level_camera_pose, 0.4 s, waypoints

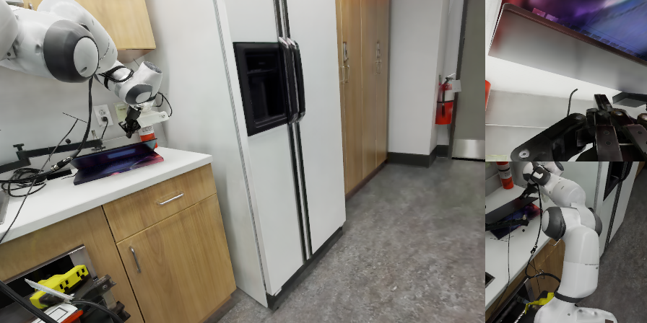R -523 117 1031, -63 70 34, -48 0 -88, 0. Camera 458, -5 29 96, 99 15 0
R369529508437570534452500412000

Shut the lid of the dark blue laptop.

R371547506437569535452500412000
